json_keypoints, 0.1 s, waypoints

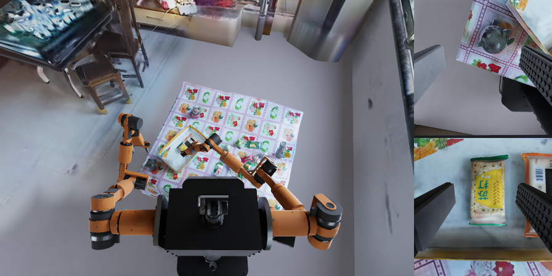R 541 169 65, 39 42 -82, 73 -68 0, 60. L 453 408 209, -2 1 -100, 1 -100 -1, 72. Camera -143 2 1418, 49 2 -87, 1 -100 -2
{"right": {"points": [494.5, 119.3, 163.5, 511.6, 196.5, 64.7, 570.5, 141.9, 64.9]}, "left": {"points": [455.6, 407.3, 329.3, 453.7, 362.2, 209.0, 452.6, 454.2, 209.7]}}

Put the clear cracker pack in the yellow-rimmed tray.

{"right": {"points": [494.5, 119.3, 183.8, 510.4, 197.4, 84.8, 571.3, 140.8, 84.9]}}
